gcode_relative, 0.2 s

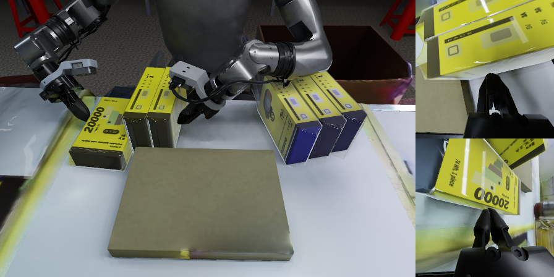R 171 -247 40, 42 61 -67, 81 9 58, 0. L 178 -39 47, -8 -65 -76, -94 30 -16, 0. Camera 603 29 433, -69 -2 -72, -3 100 0

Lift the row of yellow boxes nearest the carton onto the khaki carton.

T1 G91 G1 X-1.1 Y-0.4 Z5.9 A0.0 B0.5 C0.5 S0.0
